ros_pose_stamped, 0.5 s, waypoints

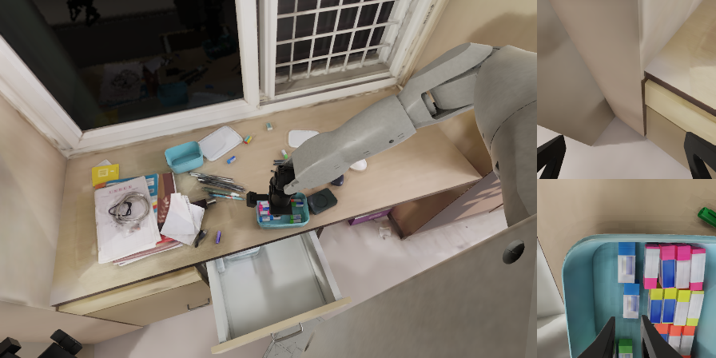R 373 -358 56, 10 9 -99, 59 -80 -1, 20. L 607 271 153, 80 5 -60, -3 -99 -12, 89. Base. Head -57 57. Camera 183 -18 866, 29 -45 -84, -84 -55 0
right_pose: {position: {x: 0.3727, y: -0.3576, z: 0.0562}, orientation: {x: -0.948, y: -0.312, z: -0.060, w: 0.025}}
right_gripper: {position: 0.0197}
left_pose: {position: {x: 0.6070, y: 0.2709, z: 0.1535}, orientation: {x: -0.894, y: 0.039, z: -0.443, w: 0.048}}
left_gripper: {position: 0.0890}
base: {forward: 0.0000, left: 0.0000, turn_left: 0.000}
head: {pan: -0.990, tilt: 1.004}

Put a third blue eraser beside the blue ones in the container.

right_pose: {position: {x: 0.4327, y: -0.3904, z: 0.0924}, orientation: {x: -0.926, y: -0.372, z: -0.059, w: 0.025}}
right_gripper: {position: 0.0312}
left_pose: {position: {x: 0.6070, y: 0.2708, z: 0.1535}, orientation: {x: -0.894, y: 0.039, z: -0.443, w: 0.048}}
